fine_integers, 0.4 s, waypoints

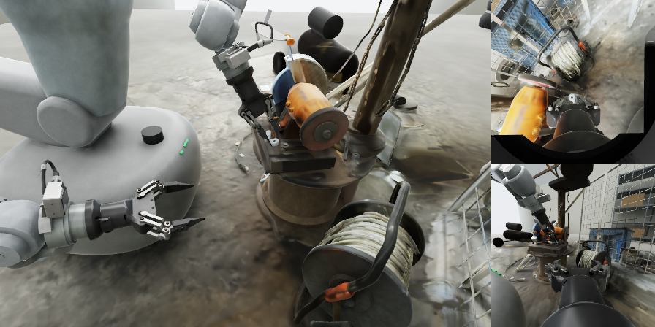R 313 -267 320, 87 47 -14, 47 -88 0, 96. L 460 -49 339, 49 -11 -87, -80 -46 -39, 22. Camera 455 -611 699, -9 78 -62, 99 12 0
31288,-26661,32046,-20907,-5277,-18237,9606,45967,-4940,33867,-24396,15274,-7281,2196

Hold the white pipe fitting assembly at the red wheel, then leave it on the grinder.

31289,-26655,32050,-20891,-5281,-18234,9660,46391,-3836,30990,-23222,16283,-5446,0
